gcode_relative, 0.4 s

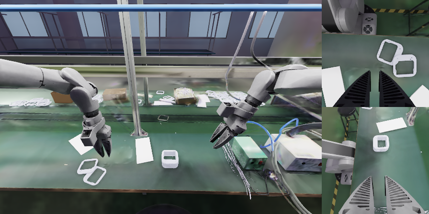R 336 -238 161, 0 41 -91, 100 0 0, 33. L 333 299 89, -2 -4 -100, -3 100 -4, 23. Base. Camera -117 24 627, 86 0 -50, 0 -100 0

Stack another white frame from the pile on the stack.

T1 G91 G1 X0.0 Y0.0 Z0.0 A0.0 B0.0 C0.0 S33.0
T2 G91 G1 X-3.0 Y54.3 Z-16.2 A-0.3 B-0.2 C0.5 S23.3
